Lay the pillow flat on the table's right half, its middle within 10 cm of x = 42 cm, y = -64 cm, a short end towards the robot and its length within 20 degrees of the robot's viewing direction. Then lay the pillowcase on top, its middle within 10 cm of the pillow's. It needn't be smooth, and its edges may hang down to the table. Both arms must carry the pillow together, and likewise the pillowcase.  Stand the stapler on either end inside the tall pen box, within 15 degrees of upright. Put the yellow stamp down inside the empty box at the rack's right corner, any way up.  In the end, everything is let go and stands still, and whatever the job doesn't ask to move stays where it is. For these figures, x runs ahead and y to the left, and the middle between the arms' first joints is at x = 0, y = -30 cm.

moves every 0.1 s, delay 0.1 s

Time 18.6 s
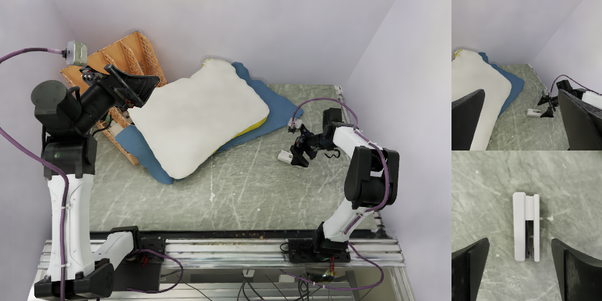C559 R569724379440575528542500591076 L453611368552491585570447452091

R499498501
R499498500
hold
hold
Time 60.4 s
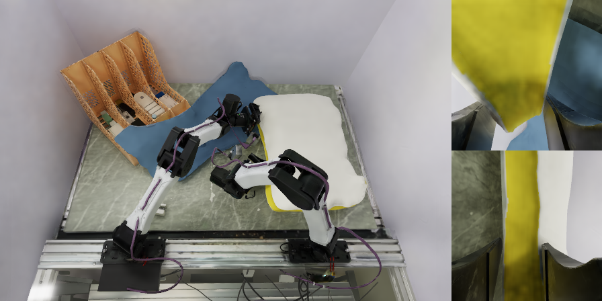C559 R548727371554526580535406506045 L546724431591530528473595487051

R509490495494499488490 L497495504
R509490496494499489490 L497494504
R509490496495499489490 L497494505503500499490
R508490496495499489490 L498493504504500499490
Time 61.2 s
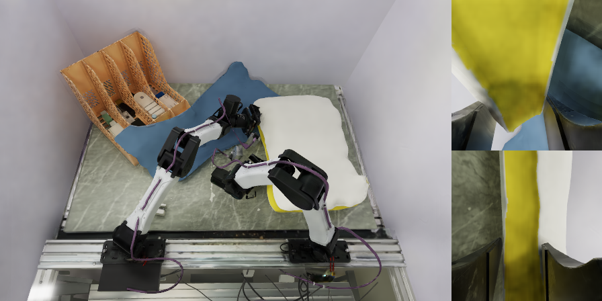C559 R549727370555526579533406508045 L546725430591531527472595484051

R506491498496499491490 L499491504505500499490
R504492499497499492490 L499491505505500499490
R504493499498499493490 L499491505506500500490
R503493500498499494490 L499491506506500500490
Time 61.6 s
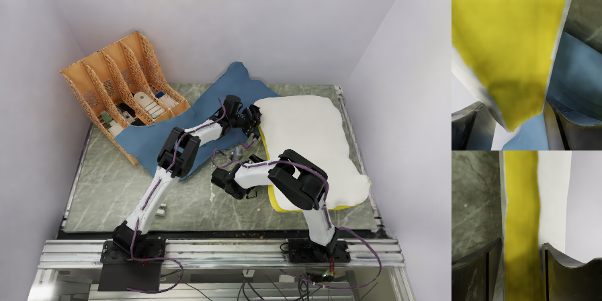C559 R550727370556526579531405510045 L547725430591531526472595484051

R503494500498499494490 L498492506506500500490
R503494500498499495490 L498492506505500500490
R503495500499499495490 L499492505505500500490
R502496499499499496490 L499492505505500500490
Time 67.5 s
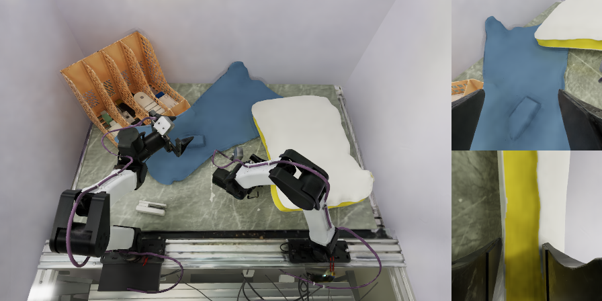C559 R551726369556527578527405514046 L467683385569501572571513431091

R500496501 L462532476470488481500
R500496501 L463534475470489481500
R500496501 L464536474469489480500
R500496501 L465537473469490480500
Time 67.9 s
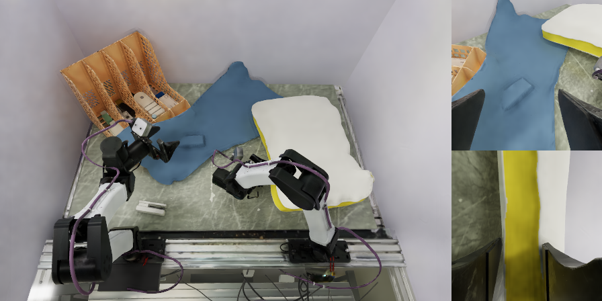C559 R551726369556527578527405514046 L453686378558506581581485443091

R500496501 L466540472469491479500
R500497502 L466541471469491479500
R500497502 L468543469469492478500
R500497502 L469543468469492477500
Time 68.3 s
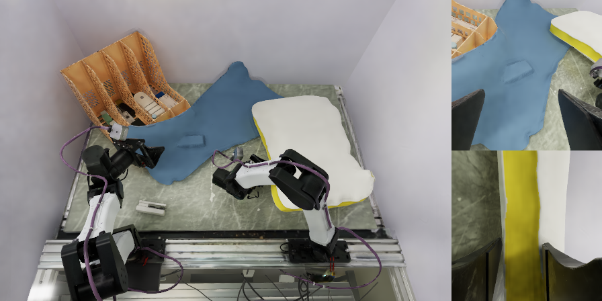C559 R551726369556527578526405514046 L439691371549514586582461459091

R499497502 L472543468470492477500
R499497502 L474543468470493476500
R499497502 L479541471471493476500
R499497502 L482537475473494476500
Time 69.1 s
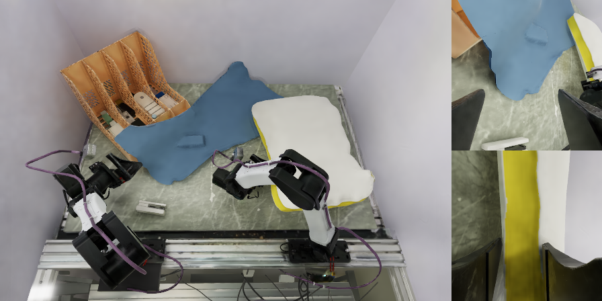C559 R551726369556527578526405514046 L423710359541534584567426497091

R499497502 L500525496500503499500
R499497502 L502524497500503499500
R500497502 L503524498
R500497502 L503522498
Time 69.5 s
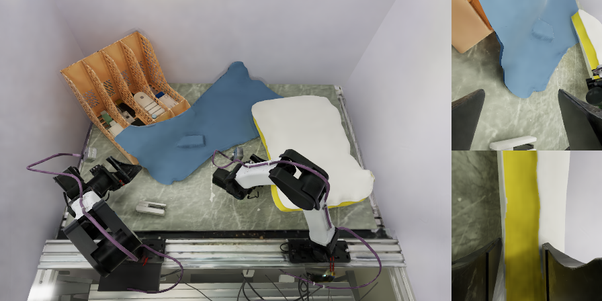C559 R551726369556527578527405514046 L422714359542535584567426497091

R500496501 L504521498
R500496501 L504520498
R500496501 L505520498
R501496501 L505519497
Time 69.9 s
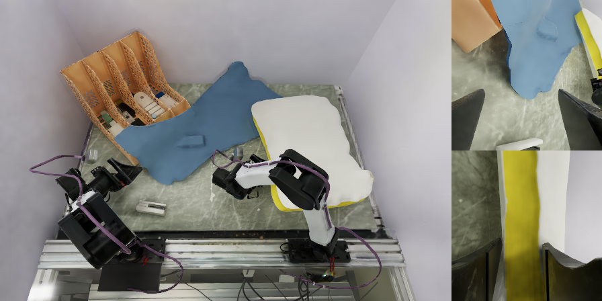C559 R551726369556527578527405513046 L422717360542534584567426497091

R501496501 L505516496
R500496501 L505513496
R500496501 L506512495499502498500
R500496501 L507512495499502497500
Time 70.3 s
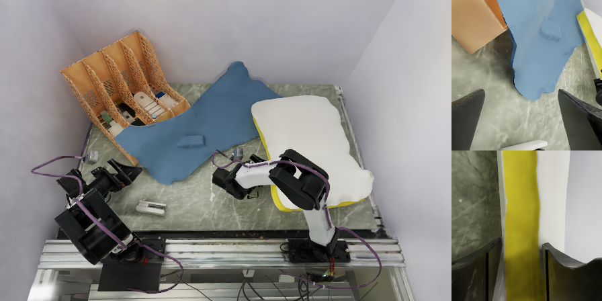C559 R551726369556527578527405513046 L421718361541534585568427496091

R501496501 L507512494498502497500
R501496501 L507512494498502497500
R500496501 L507510495498502497500
R500496501 L505506496
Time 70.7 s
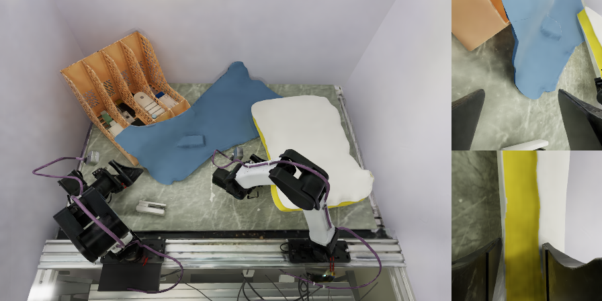C559 R551726369556527578527405513046 L423721360542534584567425497091

R500496501 L502502498
R501496501
R501496501
R500496501
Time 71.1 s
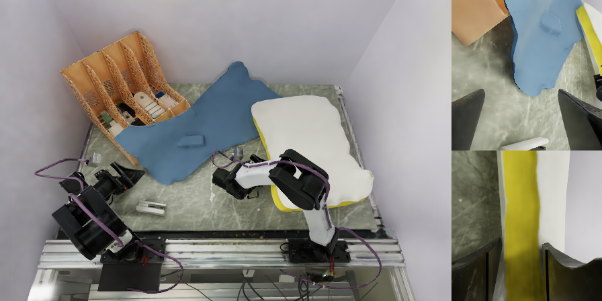C559 R551726369556527578527405514046 L423721359544534583566425495091

R500497501
R500497501 L503503508
R500497502 L506506514
R500497502 L508508521
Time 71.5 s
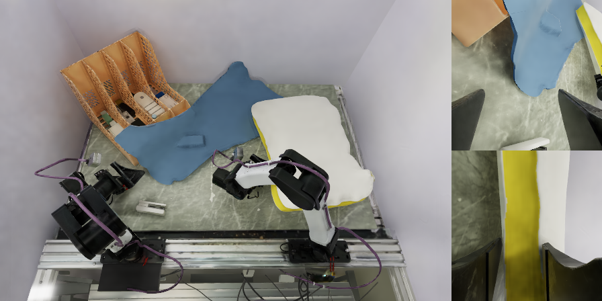C559 R551726369556527578526405514046 L425722360546533583566425493091

R500497502 L507509525499496500500
R500497502 L503507528500494501500
R499497501 L501504529500492502500
R499497501 L501501528501492502500
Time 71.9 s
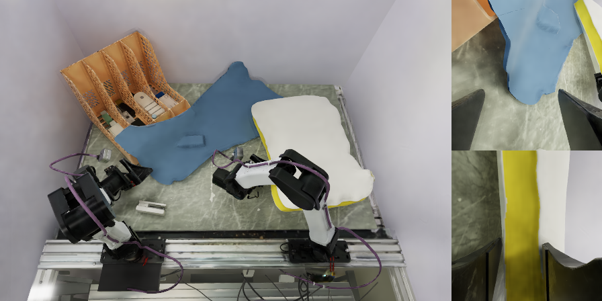C559 R551726369556527578526405514046 L430726365549534580565424493091

R499497501 L501498526501492502500
R500497502 L498497520501492502500
R500497502 L497497518501492501500
R500497502 L497497517501492501500
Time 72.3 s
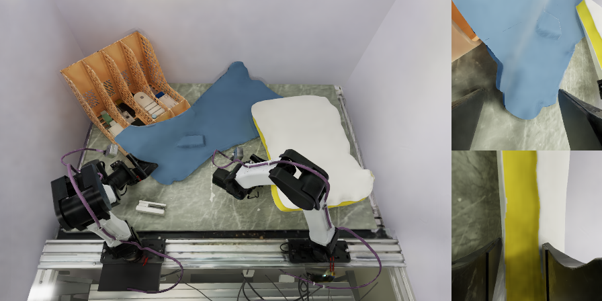C559 R551726369556527578526405514046 L433726370548534581566425493091

R500497501 L500498517500493501500
R499497501 L498498514500494501500
R500497502 L497497513500494501500
R500497502 L495497514501493501500
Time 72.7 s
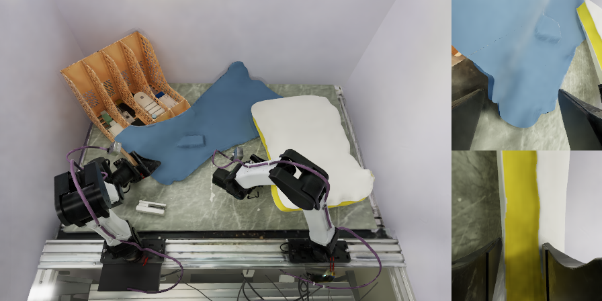C559 R551726369556527578526405514046 L435726372547534581566425493091

R500497502 L497497515501494500500
R499497501 L498496516501494500500
R499497501 L497495516501494501500
R500497501 L494493515502494501500
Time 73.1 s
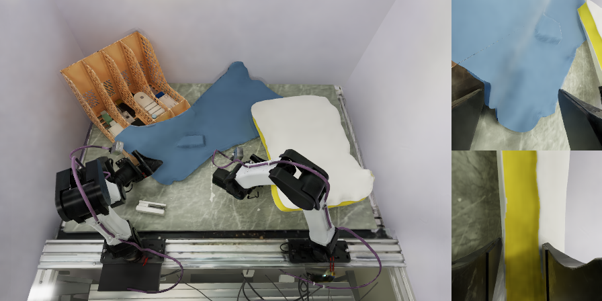C559 R551726369556527578526405514046 L437727373547535581566425494091

R500497502 L492493514502494501500
R500497502 L491493513502494501460
R500497501 L491493512502494501460
R500497501 L491493512502495501460
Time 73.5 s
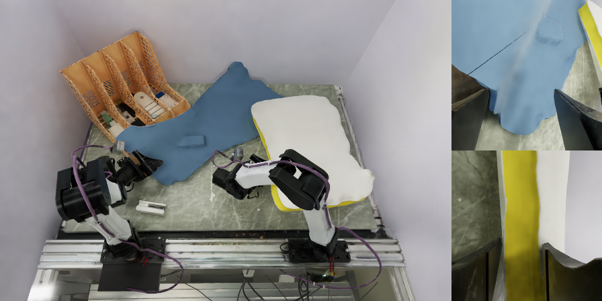C559 R551726369556527578527405514046 L437727374547536581566425495053

R500497501 L492493512502495501460
R500497502 L492493511502496501460
R500497501 L494493510503497501466
R500497501 L495496506501497501481
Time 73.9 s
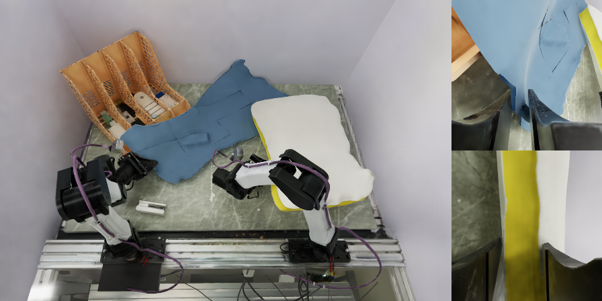C559 R551726369556526578526404513046 L436726375545535582566425496020

R500498501 L496498504501498501482
R500498501 L497498503501498501482
R500498501 L497498503
R500498501 L497499502
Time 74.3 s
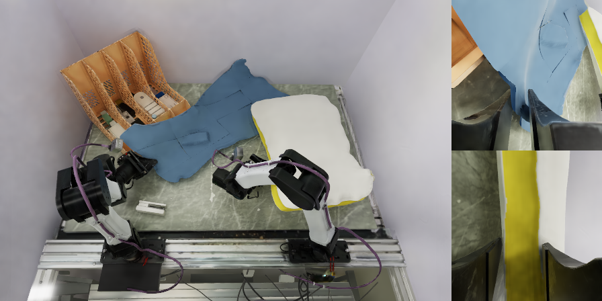C559 R551726370556526578526404513046 L436726376544534583566425496020

R500498501 L498499502
R500498501 L498499501
hold
hold
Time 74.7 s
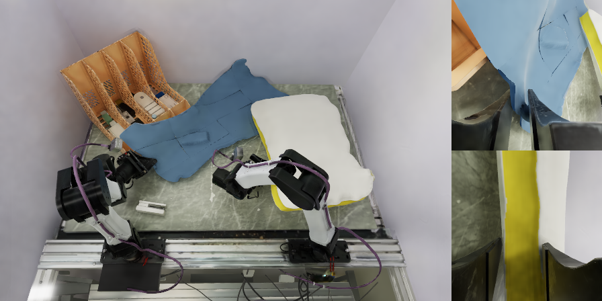C559 R551726370556526579526404513046 L436726376543534583567425496020

hold
hold
hold
hold
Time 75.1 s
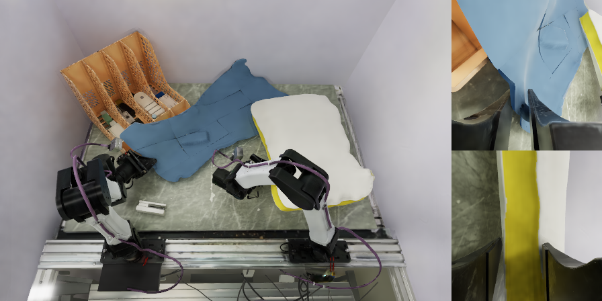C559 R551726370556526579526404513046 L436725376543534584567426496020

hold
hold
hold
hold
hold
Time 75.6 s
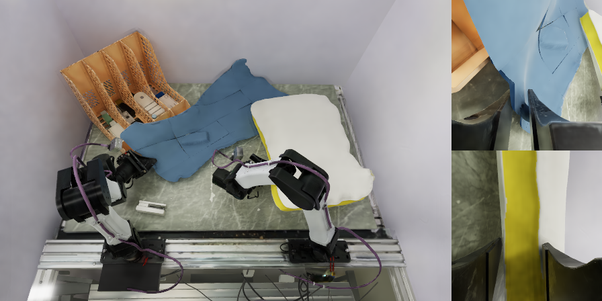C559 R551726370556526579526404512046 L435725377543534584567426496020

hold
hold
hold
hold
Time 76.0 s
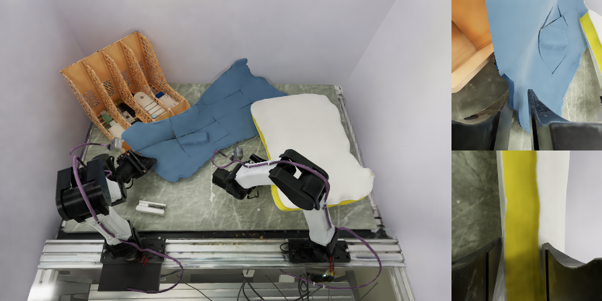C559 R551726370556526579526404513046 L435725377543534584567426496019

hold
L505497495498498498490
L510493492497496496490
L514489488495493495490
L518490483493492493490
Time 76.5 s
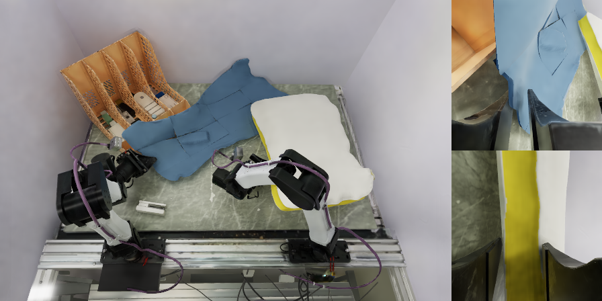C559 R551726370556526579526404513046 L437721377541533585567426496019

L518493481491491492490
L517496480490490491490
L518496479487489490486
L517497479485487490486
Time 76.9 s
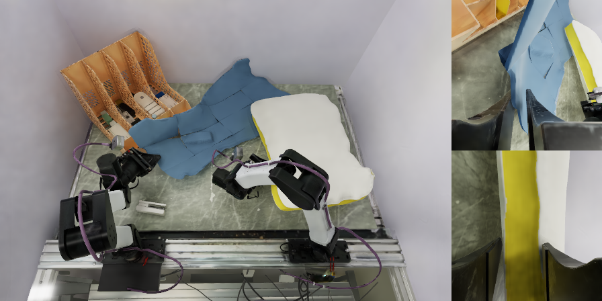C559 R551725370556525579526404513046 L443713373538530587563423499015

L517493480484486489487
L516493480483486489490
L514493482482485489490
L513488486483485490490
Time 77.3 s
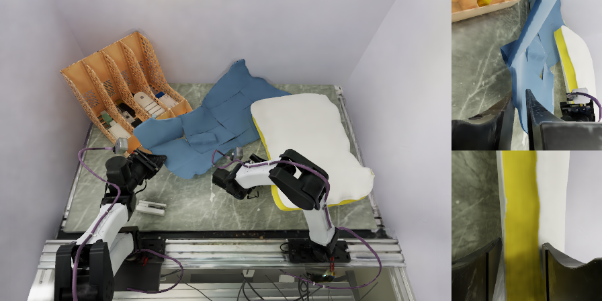C559 R551725370556525579526404513046 L450706367532534589557418511014

L514481488485485491490
L514477489486486491490
L514472489487486492490
L513468489489486492490
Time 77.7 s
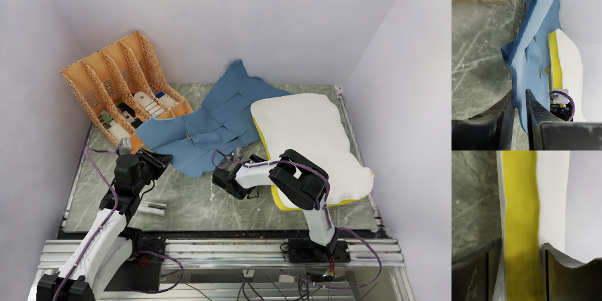C559 R551725370556525579526404512046 L456697363525541588550417525014

L514463490490486491490
L516457490493487490490
L516452491495489489490
L515448493497490488490
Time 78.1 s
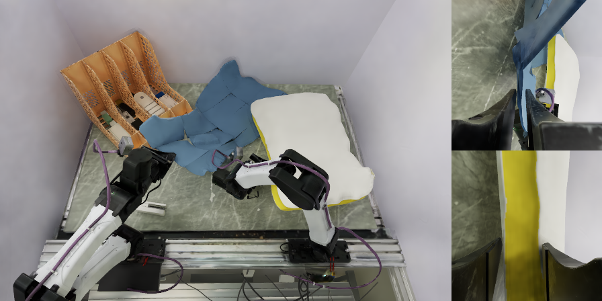C559 R551725370556524579526404511046 L460687359515548586546419537014

L512444494501495489490
R500502498 L509439496505499489490
R501502498497500499490 L508433497508502488490
R501502498497500499490 L510428498510505487490
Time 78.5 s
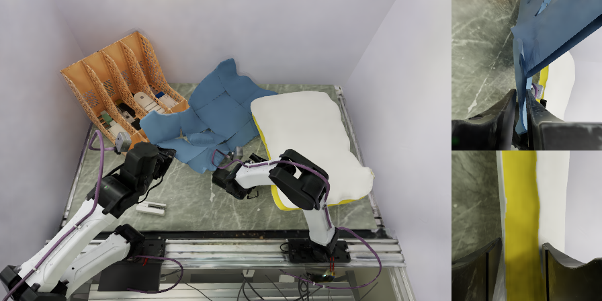C559 R551725370556523580526404510046 L460675355512550586544420541014

R501502498497500499490 L512423499512507487490
R501502498497500499490 L513425499512509488490
R500503499 L513433498510511491490
R500503499 L510439499508512494490
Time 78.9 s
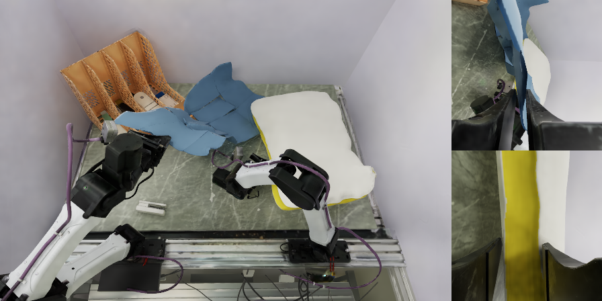C559 R551724370556523579524404512046 L460652354519537591537411528014

R499503499 L505445502508513497490
R499503499 L503448506508514499490
R499503499 L501445508510515499490
R500504499 L503439507512517499490
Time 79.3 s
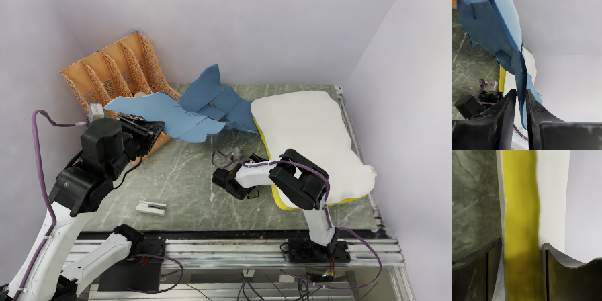C559 R551724370556523580524403511046 L457640356523534591538411524014

R500505498 L505434506514519499490
R501505498498501502490 L505430504516520499490
R501505497497501501490 L505431504516520499490
R501505497497501501490 L506435504515521499490
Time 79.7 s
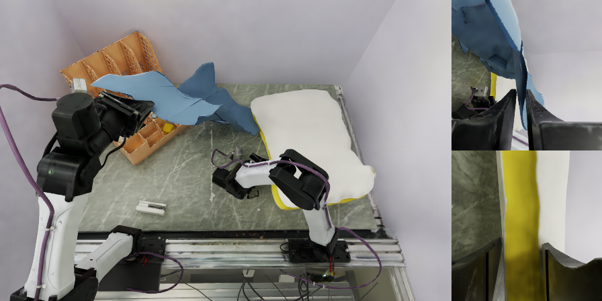C559 R551725370556524579525404511046 L452622360529525592539409512014

L509448503512520500490
R500498501 L511461502509520501490
R499495503503499498490 L512481500504516501490
R500495503503499498490 L510493500502512502490
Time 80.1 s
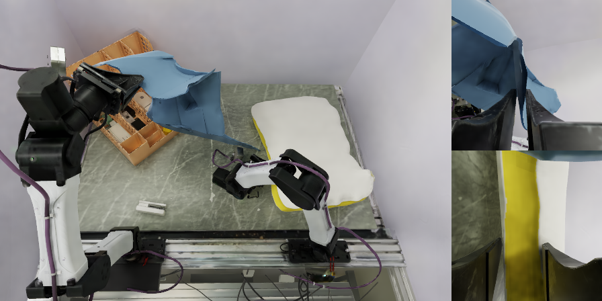C559 R551726369557528577527405515046 L452606362540514591538408497014

R500495503503499498490 L509501500500509502490
R499495503503499498490 L507502501500507502490
R499495503503499498490 L506501503501506501490
R499495503503499498490 L505500503501505501490
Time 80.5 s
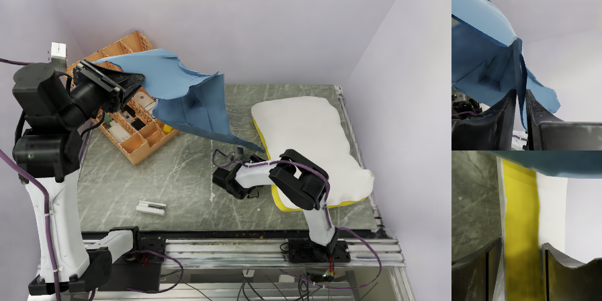C559 R551726369557528577527405515046 L453607361544515589538408496014

R500496503503499498490 L504499504501504501490
R500496502503499498490 L502499504501503501490
R500496502503499499490 L501497503
R500497502503500499490 L500496500
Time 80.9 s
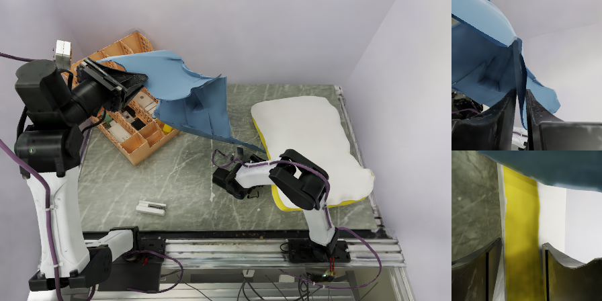C559 R551726369557527578526405515046 L454608362547516587539408496014

R500497502 L500495498
R500497501 L500496498
R500497501 L500497499
R500496501 L499498499
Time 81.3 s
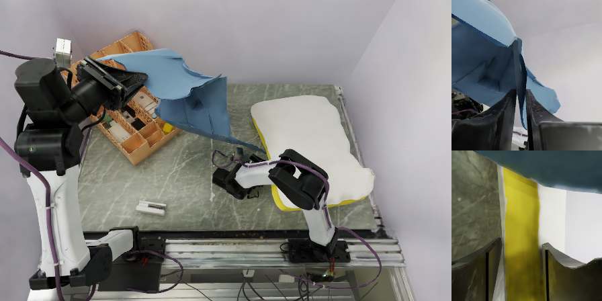C559 R551726369557527578525404515046 L454607362547515587539408495014

R500496501 L499499499
R500496501
R500496502
R499496502
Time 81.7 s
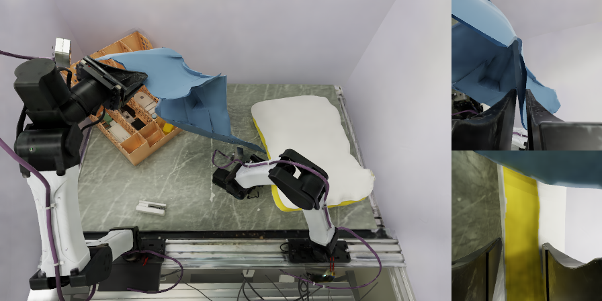C559 R551726369557527578526404514046 L454607362547514587539408494014

R499496502
R499496502
R500497501
R500497501
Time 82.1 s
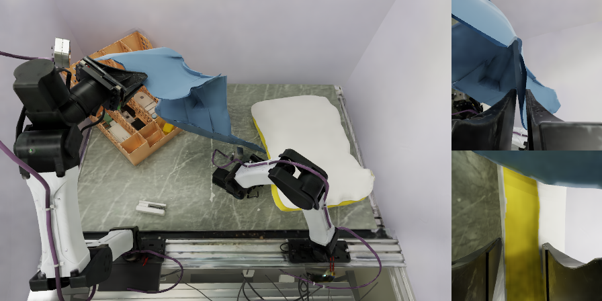C559 R551726369557527578526404514046 L454606362547514587539408494014

R500497501
R500497501502499499531
R500497501502499499531
R500497501501499499529
R499509498497501505500
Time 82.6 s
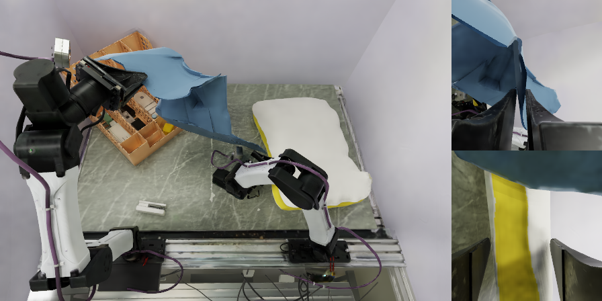C559 R552722371557518580519402509076 L454606362547514587539408494014

R499513497496502507500
R499513497496502507500
R499513497496502507500
R495508491496502507500
